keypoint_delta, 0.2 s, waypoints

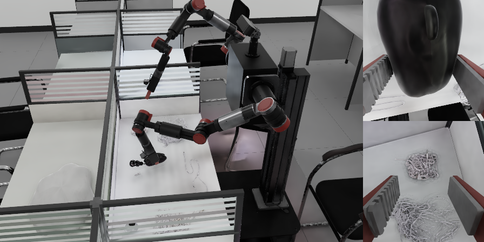R -184 1029 1764, -40 91 5, 16 1 99, 46. L -140 1215 1443, 19 90 40, -44 -28 85, 56. Camera 1275, 0 56 83, 100 0 0

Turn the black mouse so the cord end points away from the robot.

R500500500499500496500500505 L510500498542512458494489522
